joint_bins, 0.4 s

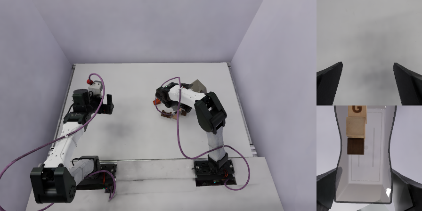R joints 38 118 87 -75 65 -74, 376 -231 174, 45 -79 -42, 86 51 -4, 80. L joints -1 59 41 -18 13 4, 310 263 168, 78 -25 -57, -25 -96 8, 91. Camera -166 18 952, 51 -4 -86, -4 -100 3

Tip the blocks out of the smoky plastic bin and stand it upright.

122 130 115 129 147 142 111 128 128 128 128 128 128 255
